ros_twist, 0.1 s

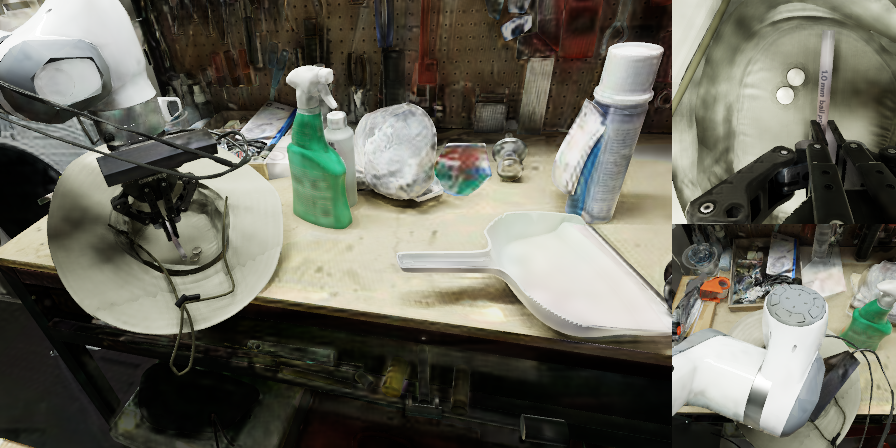R 436 -161 47, -1 -1 -100, -75 66 0, 7. Camera -21 -613 430, 77 28 -57, 28 -95 -9

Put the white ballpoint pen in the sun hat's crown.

twist: {linear: {x: 0.000, y: -0.001, z: -0.028}, angular: {x: 0.00, y: 0.00, z: 0.08}}
gripper: {position: 0.000}
